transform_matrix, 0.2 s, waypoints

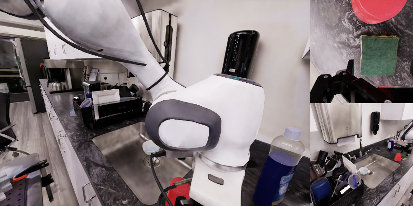R 460 -455 60, 0 1 -100, 89 -46 -1, 83. Camera 233 -516 420, 66 69 -29, 73 -68 4
matrix: 0.458 0.889 -0.002 0.460 0.889 -0.458 0.008 -0.455 0.006 -0.005 -1.000 0.060; gripper: 0.083

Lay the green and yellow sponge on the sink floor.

matrix: 0.459 0.889 -0.005 0.460 0.889 -0.459 0.005 -0.456 0.002 -0.006 -1.000 0.050
